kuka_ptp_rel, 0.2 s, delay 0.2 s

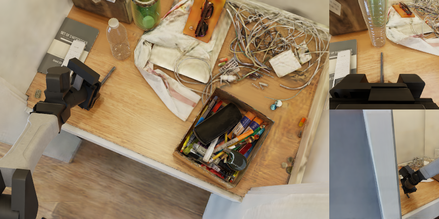R joints 21 135 95 -9 22 22, 537 157 18, 70 -12 -70, -16 -99 1, 28. Camera 360 -186 1007, 23 11 -97, 45 -89 0

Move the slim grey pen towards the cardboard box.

PTP_REL {A1 0.04, A2 -0.12, A3 -0.09, A4 -0.11, A5 0.04, A6 0.04}
GRIP(27.9)
